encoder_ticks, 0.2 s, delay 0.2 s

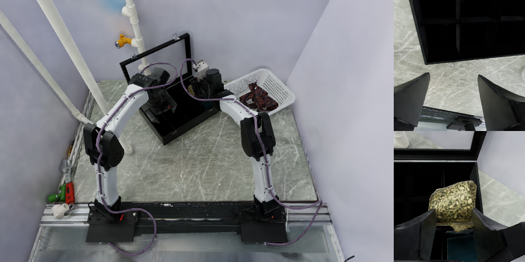R joints 23 127 101 2 -7 -9, 579 -45 149, 78 47 -41, 54 -83 9, 51. L joints -26 116 116 -73 -6 -61, 388 104 177, 30 -3 -95, 56 -80 20, 74. Camera -156 -20 969, 50 -2 -86, -1 -100 2
2310,3498,3200,2071,1966,1947,51,1757,3373,3366,1218,1977,1353,74

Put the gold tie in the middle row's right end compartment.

2297,3531,3261,2011,1946,1943,41,1757,3373,3366,1218,1977,1353,74
